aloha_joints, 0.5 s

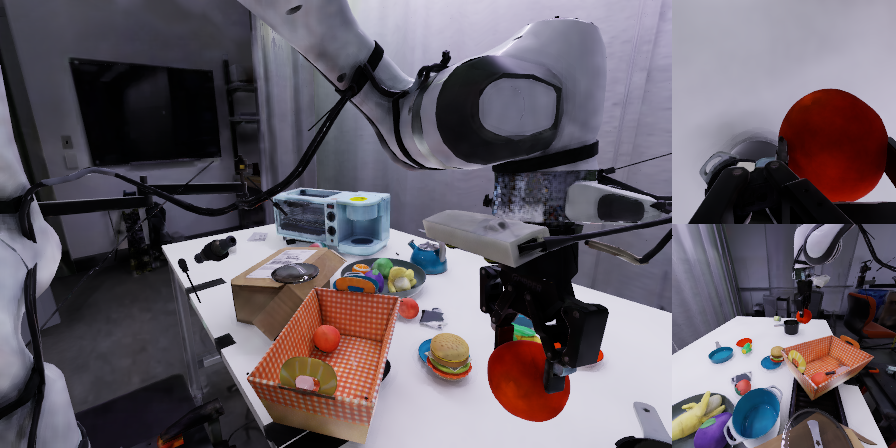R joints -13 5 -15 -125 -5 129 -2, 468 -268 185, -6 -7 -100, 37 92 -9, 67. Camera 117 -400 446, 56 78 -27, 80 -59 -4
[-0.232, 0.080, -0.259, -2.179, -0.084, 2.243, -0.042, 0.76]

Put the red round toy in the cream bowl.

[-0.315, 0.286, -0.279, -1.917, 0.062, 2.192, -0.135, 0.30]
